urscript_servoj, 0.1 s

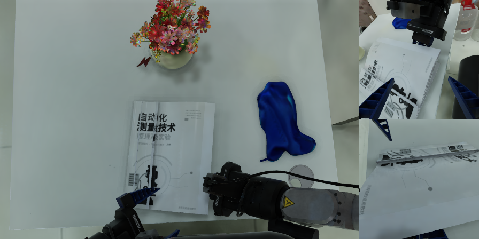R joints -30 -57 87 -106 57 8 -2, 212 -33 13, 26 76 -59, 95 -32 2, 0. L joints 41 32 -25 -128 -115 -31 4, 144 44 79, 43 -72 -54, -90 -35 -25, 102. Camera 171 6 1043, 19 -1 -98, -6 -100 0
servoj([-0.5158, -1.0017, 1.5113, -1.8583, 0.9941, 0.1355, -0.0320]) # right
rq_move(255) # right
servoj([0.7218, 0.5653, -0.4323, -2.2338, -2.0121, -0.5437, 0.0612]) # left
rq_move(0) # left

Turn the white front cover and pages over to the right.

servoj([-0.4999, -1.0558, 1.5125, -1.9028, 0.9964, 0.1362, -0.0317]) # right
rq_move(153) # right
